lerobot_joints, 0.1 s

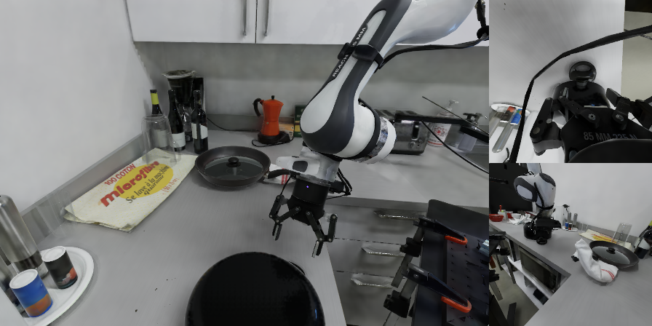R joints -32 29 42 -145 37 166 -124, 420 162 85, -4 46 -89, -100 -9 1, 87. Camera 277 540 497, 54 -71 -45, -79 -61 1
{"j1.pos": -31.6, "j2.pos": 29.1, "j3.pos": 42.3, "j4.pos": -144.5, "j5.pos": 36.6, "j6.pos": 166.2, "j7.pos": -123.6, "grip.pos": 100}

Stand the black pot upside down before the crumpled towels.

{"j1.pos": -31.3, "j2.pos": 29.5, "j3.pos": 42.4, "j4.pos": -144.1, "j5.pos": 36.7, "j6.pos": 166.3, "j7.pos": -123.5, "grip.pos": 100}
